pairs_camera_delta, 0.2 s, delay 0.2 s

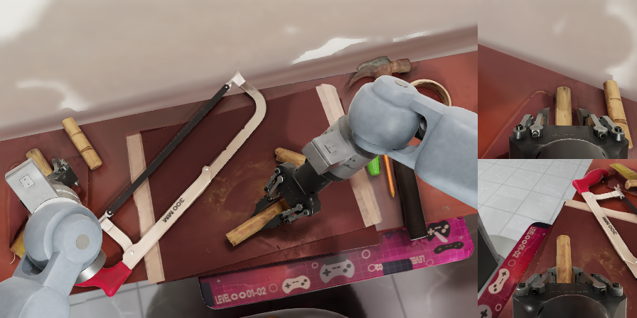R 34 103 978, -55 56 63, -54 -81 24, 23. L -338 18 1028, -38 -28 88, 81 -56 17, 42. Camera 1002, 0 -29 -96

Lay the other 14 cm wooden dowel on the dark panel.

R: position x=+0 y=+1 z=+5 rotation rx=+0.1 ry=-0.1 rz=-0.1 grip=-11 | L: rotation rx=-0.1 ry=+0.1 rz=+0.1 grip=-1
